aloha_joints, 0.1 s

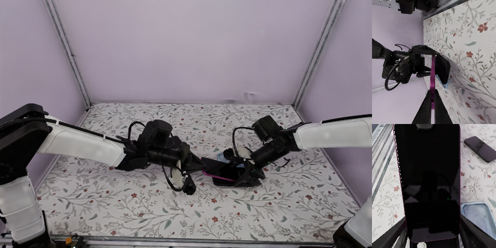R joints 29 94 49 -24 -39 -58, 237 -147 69, -5 69 -73, 100 7 -1, 75. L joints -53 104 55 19 28 102, 222 -35 131, 8 -90 -44, -8 43 -90, 8. Camera -178 3 643, 76 2 -64, 2 -100 -1
[-0.923, 1.808, 0.957, 0.331, 0.491, 1.778, 0.08, 0.498, 1.647, 0.862, -0.420, -0.683, -1.004, 0.79]

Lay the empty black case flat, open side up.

[-0.872, 1.699, 0.819, 0.377, 0.500, 1.795, 0.00, 0.511, 1.650, 0.853, -0.431, -0.644, -1.002, 0.36]
